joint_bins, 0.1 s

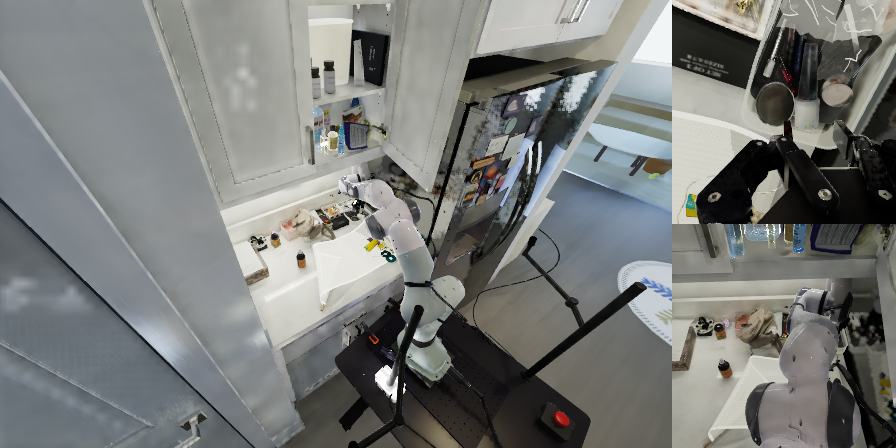R joints -9 50 -25 -66 14 117 136, 694 -351 95, 2 -11 -99, 18 -98 12, 46. Camera -170 600 1099, 56 -49 -66, -66 -75 0

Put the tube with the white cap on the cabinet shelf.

128 128 128 128 128 128 128 131
